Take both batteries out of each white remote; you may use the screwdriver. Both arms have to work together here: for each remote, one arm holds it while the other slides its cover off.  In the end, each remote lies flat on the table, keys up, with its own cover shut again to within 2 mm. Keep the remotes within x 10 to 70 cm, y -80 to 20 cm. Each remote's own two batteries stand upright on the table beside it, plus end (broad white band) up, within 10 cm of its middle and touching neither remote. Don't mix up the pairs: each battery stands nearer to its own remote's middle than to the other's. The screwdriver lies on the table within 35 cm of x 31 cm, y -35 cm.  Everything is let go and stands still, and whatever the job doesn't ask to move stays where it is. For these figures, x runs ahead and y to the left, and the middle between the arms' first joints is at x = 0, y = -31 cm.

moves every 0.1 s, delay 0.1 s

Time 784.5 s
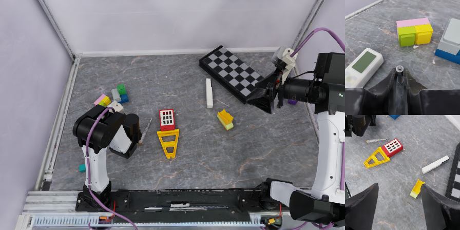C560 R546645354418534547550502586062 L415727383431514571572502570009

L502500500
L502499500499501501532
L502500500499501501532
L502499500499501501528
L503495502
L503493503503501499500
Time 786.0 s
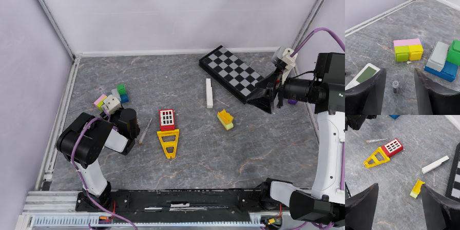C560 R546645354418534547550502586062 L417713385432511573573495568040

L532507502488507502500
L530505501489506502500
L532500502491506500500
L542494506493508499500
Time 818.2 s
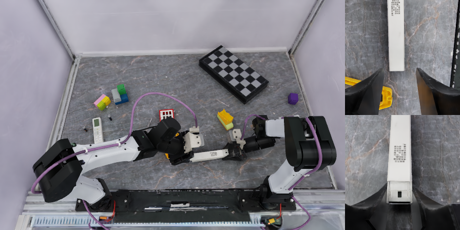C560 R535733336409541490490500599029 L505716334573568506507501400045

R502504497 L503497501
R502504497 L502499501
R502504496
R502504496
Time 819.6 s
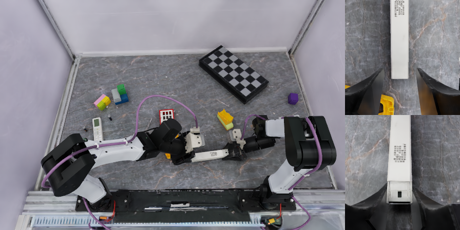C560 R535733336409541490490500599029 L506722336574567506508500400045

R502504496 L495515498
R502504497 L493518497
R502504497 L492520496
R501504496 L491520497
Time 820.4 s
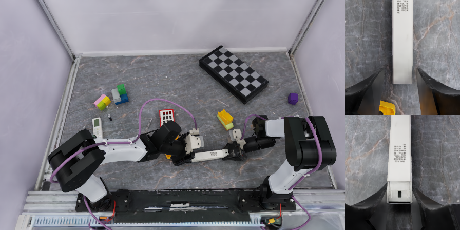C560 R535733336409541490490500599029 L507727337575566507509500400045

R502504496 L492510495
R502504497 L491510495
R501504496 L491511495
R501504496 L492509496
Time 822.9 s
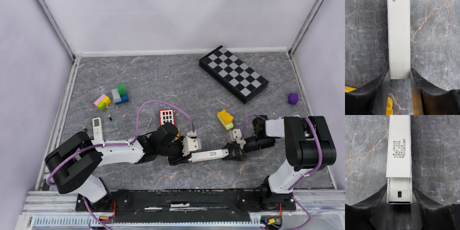C560 R535733336409541490490500599029 L503727335574567506508500400028

R501504496 L465488492500508503500
R502504496 L459500485498511506500
R502504496 L455507481497513507500
R502504497 L452508481497513507500
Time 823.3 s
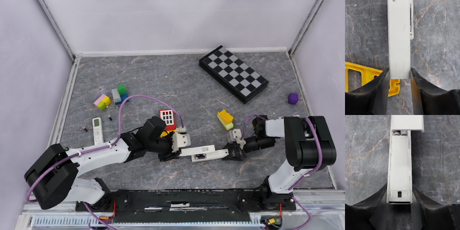C560 R535733336409541490490500599029 L494720337575566507506503400028

R502504496 L451505480498515506500
R501504496 L452504478497516505500
R502504497 L454505476497516505500
R502504496 L456510475496516505500
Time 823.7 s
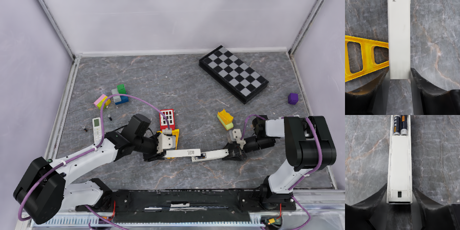C560 R535733336409541490490500599029 L480720336572570503500504400028

R502504497 L461514473496517504500
R501504496 L473513476495515503500
R501504496 L483517478495512501500
R502504497 L491518480496510500500
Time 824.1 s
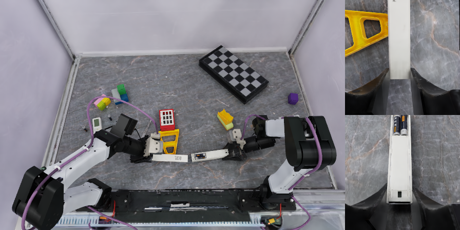C560 R535733336409541490490500599029 L469722333568573497491504400028

R502504497 L493521483495507499500
R502504497 L496516487496505499500
R502504496 L500512492497504498500
R502504497 L502509494498504497500
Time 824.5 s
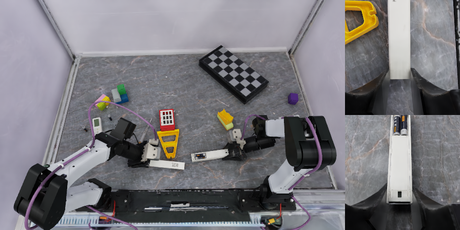C560 R535733336409541490490500599029 L466728330566575492487501401028

R502504497 L502510494498504497500
R502504496 L502511493497503497500
R502504496 L502510494497503497500
R502504496 L502510494497503497500
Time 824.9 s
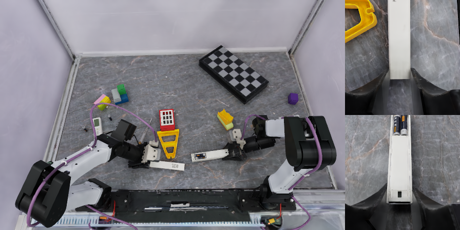C560 R535733336409541490490500599029 L466731330566574492486502401028

R501504496 L502508494497503497500
R501504496 L502505493498503497500
R502504496 L502502493498503497500
R502504497 L502501493497503498500
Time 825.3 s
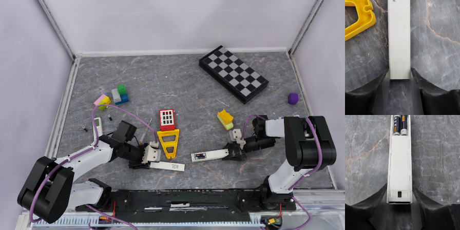C560 R535733336409541490490500599029 L466733330567574492486502401028

R502504497 L502501492497503498500
R501504496 L501501492497503498500
R502504497 L501501492497503498500
R502504497 L500501493497502499500
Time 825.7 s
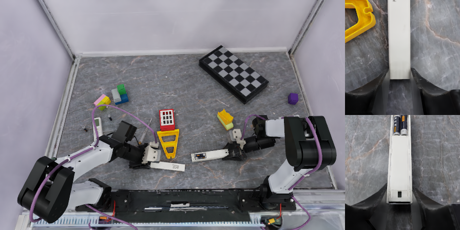C560 R535733336409541490490500599029 L467733330568573492485502401028

R502504497 L499501495497501500500
R502504497 L498501496
R502504497 L498501498
R502504497
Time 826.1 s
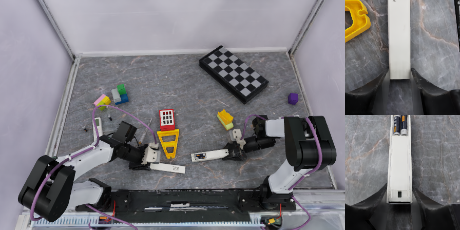C560 R535733336409541490490500599029 L467733329568572489483500401028

R502504496
R501504496
R502504496
R502504496
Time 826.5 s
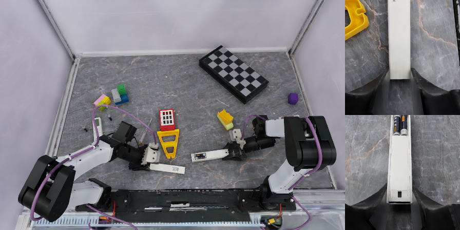C560 R535733336409541490490500599029 L467734328568573488484499401028

R502504497 L500500501500500500514
R501504496 L501500501501500500514
R501504496 L501499501501500500512
R502504497
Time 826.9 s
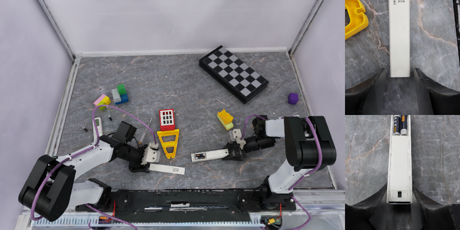C560 R535733336409541490490500599029 L467734328568573488484499401041

R502504497
R502504497
R502504497 L500488506501492499500
R502504497 L498477512502484498500
R502504497 L497474518502477498500
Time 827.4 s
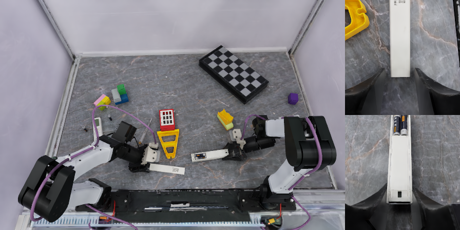C560 R535733336409541490490500599029 L467731329569571492487501401041

R502504497 L494479520501473499500
R502504496 L491489525498470500500
R502504496 L489494531498469500500
R501504496 L488497536499468500500
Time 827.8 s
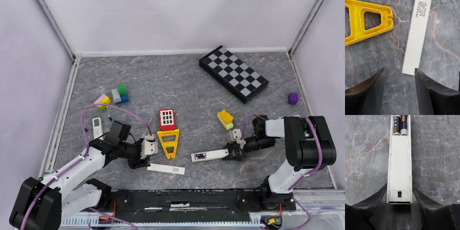C560 R535733336409541490490500599029 L466724335572569509510502401041

R501504496 L489498538501468500500
R502504496 L490498538502468499500
R502504497 L490497537503468499500
R502504497 L490496537504467498496
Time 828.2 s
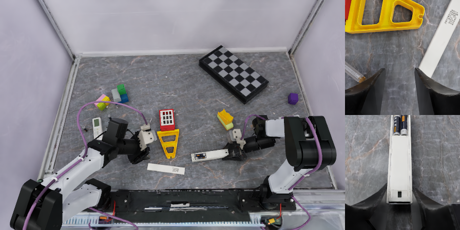C560 R535733336409541490490500599029 L464725341569569523532500405041

R502504496 L489494538505467498500
R502504497 L490493538506467498500
R502504497 L490492539506467498500
R502504496 L491492538506467497500
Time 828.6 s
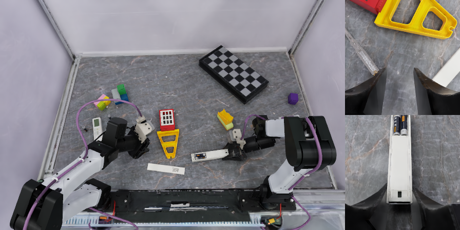C560 R535733336409541490490500599029 L461724349561568542556501417038

R502504496 L490494537505466497500
R502504496 L489495535505468497500
R501504496 L490494532506470498500
R501504496 L491492530506474498500
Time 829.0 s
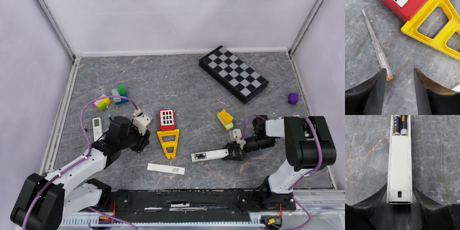C560 R535733336409541490490500599029 L459724356549567556575501434038

R502504496 L493491524506480498500
R502504497 L493490523506482498500
R502504497 L495488523507484498500
R502504496 L496488524507484498500
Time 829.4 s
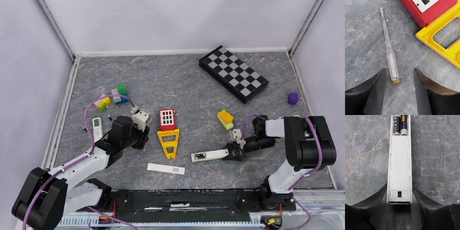C560 R535733336409541490490500599029 L457725360540567563585500447038

R502504497 L497487524507484498500
R502504497 L497485525508483498500
R501504496 L499482524508486497500
R502504496 L500481522509489497500
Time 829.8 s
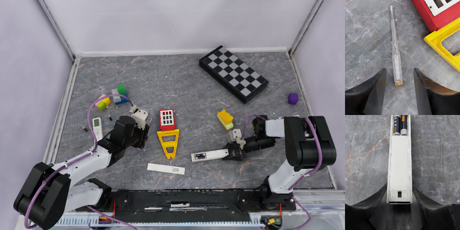C560 R535733336409541490490500599029 L455726362532567567590501456038

R502504497 L500482519508492498500
R502504497 L501483517508494498500
R502504496 L501484516507495498500
R502504496 L501484516507495498500
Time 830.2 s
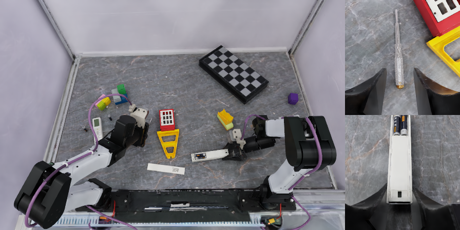C560 R535733336409541490490500599029 L455725363531566568591500459038

R502504497 L502485514507496499500
R501504496 L501490510505497499500
R501504496 L500496504
R502504496
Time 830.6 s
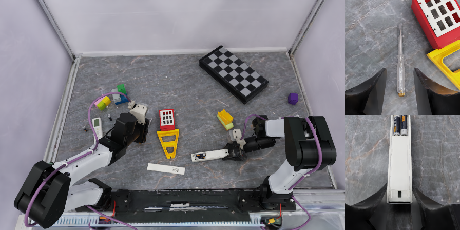C560 R535733336409541490490500599029 L456721366529561573592501462038

R502504497
R502504497 L499502499
R502504496 L500502499
R502504497 L500502499
R502504497 L499502499
R502504496
R502504496
R502504497
R501504496
R501504496
R502504496
R502504497
R502504497 L500501498
R502504497 L500501498
R502504497
R502504497 L500509498499500500495
R502504496 L501518498499500500495
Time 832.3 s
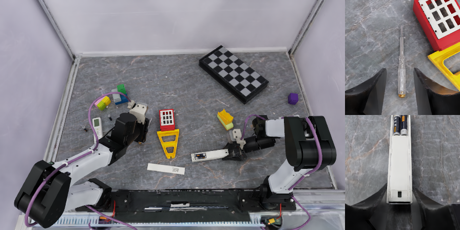C560 R535733336409541490490500599029 L455721367529561574593502463037

R502504496 L501518498
R502504496 L500521498
R501504496 L501515500
R501504496 L502514501
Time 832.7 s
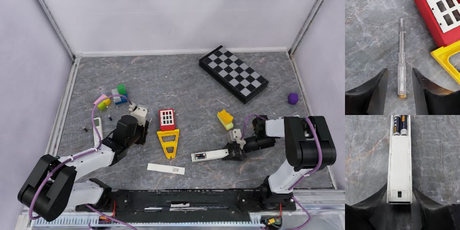C560 R535733336409541490490500599029 L455727366528563573593502463034

R502504497 L501511500
R502504497 L502509500
R502504497 L502507501502501499500
R502504496 L502509500
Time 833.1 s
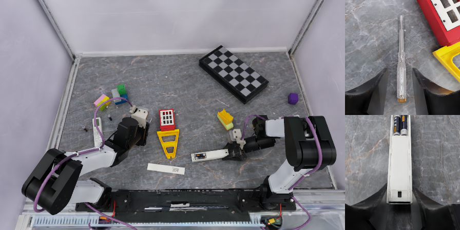C560 R535733336409541490490500599029 L455730366528562573593502463034

R502504497 L501512498
R502504497 L501511498
R502504496 L501509499
R502504496 L502506499
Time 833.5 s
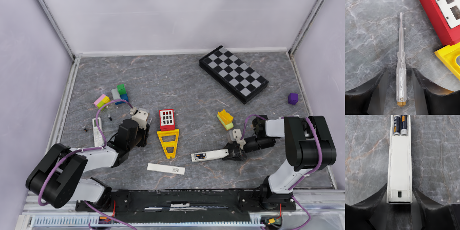C560 R535733336409541490490500599029 L455733366528562573593502463034

R502504496 L502503499
R501504496 L501502498
R501504496 L501503497
R502504496 L500504497
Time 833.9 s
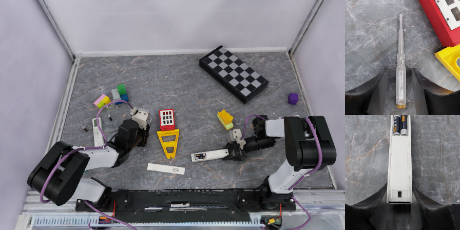C560 R535733336409541490490500599029 L455733367529561574593502463034

R502504497 L500503497
R502504497 L501502498
R502504497 L501502498
R502504497 L501502498
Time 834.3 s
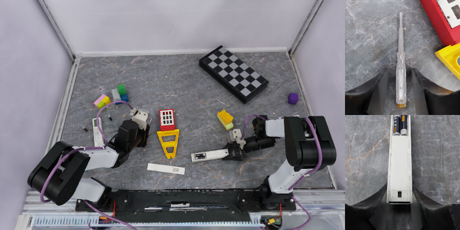C560 R535733336409541490490500599029 L455733366529561574593502463034

R502504497 L500502499
R502504496 L500502499
R502504497 L499502499
R502504496 L499502499
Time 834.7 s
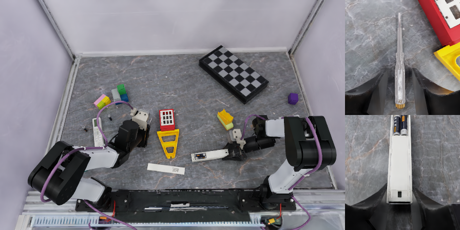C560 R535733336409541490490500599029 L456733366529560574593501462034

R501504496 L499502498
R501504496 L499502498
R502504496 L499502498
R502504497 L499502498
R502504497 L499501499
R502504496 L499501498
R502504497 L499502498
R502504497 L499502498
R502504496 L499502498
R502504497 L499501499
R502504497 L499501499
R501504496 L499501499
R501504496 L499501499499500501466
R502504496 L499501499499500501466
R502504497 L498501499499499501479
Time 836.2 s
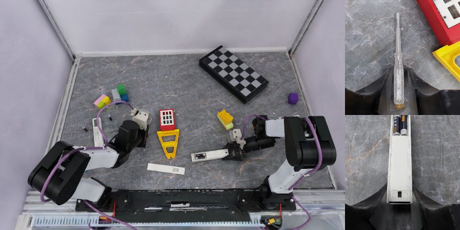C560 R535733336409541490490500599029 L456734366530561574592501461017

R502504497 L497501500499499501488
R502504496 L498501500500499501488
R502504497 L498501500500499501488
R502504497 L499485500
R502504496 L500469500
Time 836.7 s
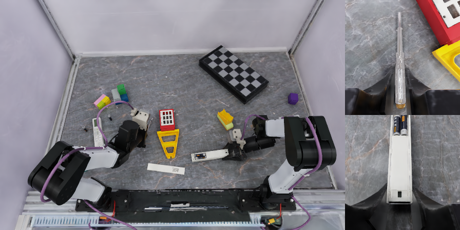C560 R535733336409541490490500599029 L456734366530561573592501461013

R502504496 L507459497496499500490
R502504497 L516451499496499497490
R502504496 L526456494490498495490
R502504496 L528467484482497494490
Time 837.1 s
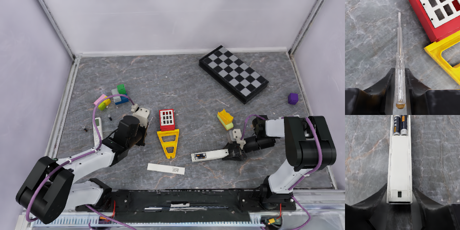C560 R535733336409541490490500599029 L458724363530566569591501459013

R502504496 L531475479477496493490
R501504496 L532478478476495492490
R501504496 L534482476474495492490
R502504496 L536484475473496491490
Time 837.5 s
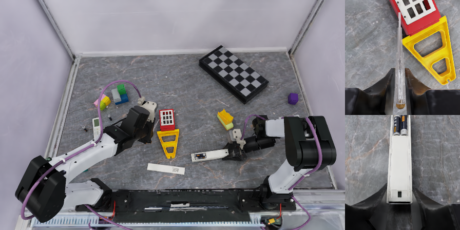C560 R535733336409541490490500599029 L465717357530578555592492461013

R502504497 L538482477474496490490
R502504497 L540480478474496489490
R502504496 L541480479474496489490
R502504497 L542480479474496489490
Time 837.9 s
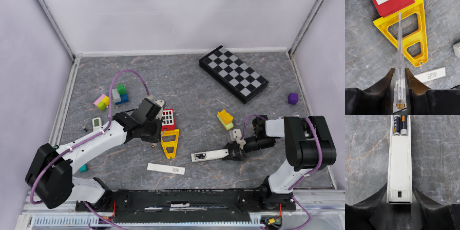C560 R535733336409541490490500599029 L474715350532589533592479467013

R502504497 L543480480474496489490
R502504496 L543481480474496489490
R502504496 L543481480474496489490
R502504496 L543481481474496489490
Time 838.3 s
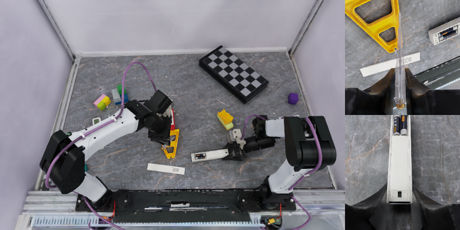C560 R535733336409541490490500599029 L483712343535593510592468476013

R501504496 L544481481473497489490
R502504496 L544482481473497489490
R502504496 L544483482473497488490
R502504497 L542484482474497489490
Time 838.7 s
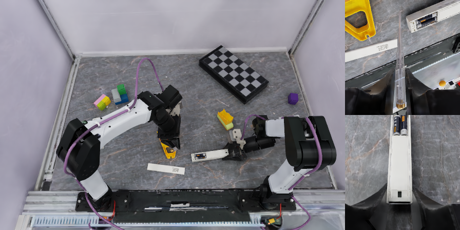C560 R535733336409541490490500599029 L492710338538591487591460488013

R502504496 L535484487480497490490
R502504496 L533486489482497490490
R502504497 L530488491484497490490
R501504496 L530490494485497491490
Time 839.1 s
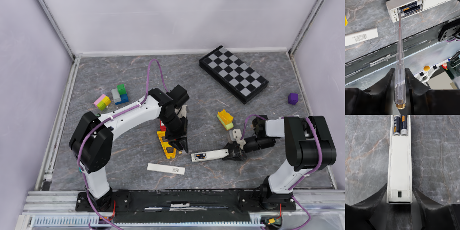C560 R535733336409541490490500599029 L499710333542586470589455498013

R501504496 L527494497490498491490
R502504497 L523495499494498492490
R502504497 L521496501497498492490
R502504497 L520498502498498492490
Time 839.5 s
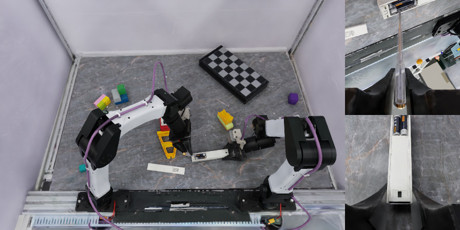C560 R535733336409541490490500599029 L502711331543582463589455503013

R502504497 L520501503499499493490
R502504497 L519503502499499493490
R502504497 L517502502499499494490
R502504496 L515500502499499494490
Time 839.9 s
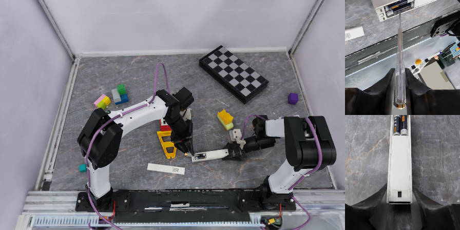C560 R535733336409541490490500599029 L504712331544582463589454504013

R502504496 L513499502498499494490
R502504497 L513498502498499494490
R502504496 L513498502498498494490
R502504496 L513498502498498494490
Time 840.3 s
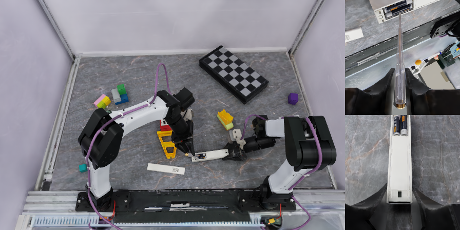C560 R535733336409541490490500599029 L505712331545581463588453504013

R502504496 L511498502499499495490
R501504496 L507498501499499497490
R501504496 L504499500
R502504496 L502499500
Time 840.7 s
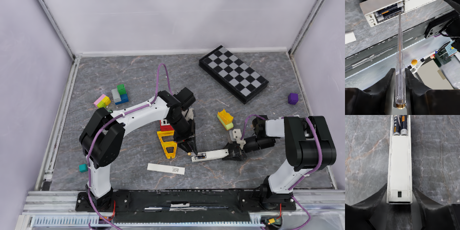C560 R535733336409541490490500599029 L508712331548579462586450505013

R502504497
R502504497
R502504497
R502504497
R502504497 L496501500
R502504496 L493501500499499501490
R502504497 L492502500
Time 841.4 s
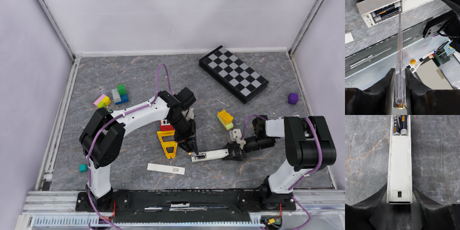C560 R535733336409541490490500599029 L508712331549578462586449506013

R502504496 L489502500499498502490
R502504496 L489500501
R502504496 L490498502
R502504496 L492497503
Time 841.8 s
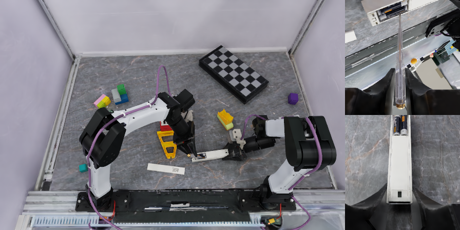C560 R535733336409541490490500599029 L507713330548578460586450507013

R501504496 L492497503
R501504497 L493497503
R502504497 L493497504
R502504497 L493497505503498501490
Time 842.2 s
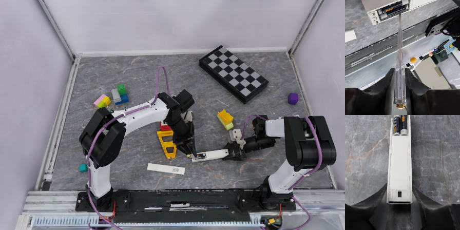C560 R535733336409541490490500599029 L507713329548577459586450508013

R502504497 L494497505503498501490
R502504497 L495497505503499500490
R502504497 L498497503
R502504497
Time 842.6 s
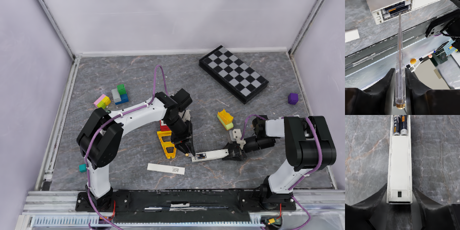C560 R535733336409541490490500599029 L505713331549578462586450509013

R502504497
R502504497
R502504497
R502504497 L500503500499500501490
R502504497 L499506500
R502504497 L500506501498500502490
R502504497 L499509501498500502490
R502504497 L499510502497500502490
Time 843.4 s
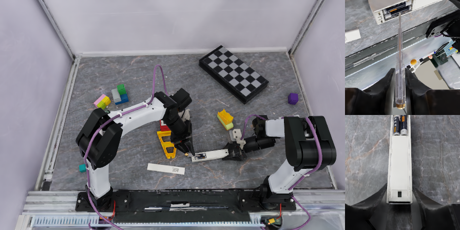C560 R535733336409541490490500599029 L505713331549579462587451509013

R502504497 L500510502498500502490
R502504497 L500510502497500502490
R502504497 L500510501497500502490
R502504497 L501510501497500502490
R502504497 L501510501498500502490
R502504497 L501510501498500502490
R502504497 L501509501
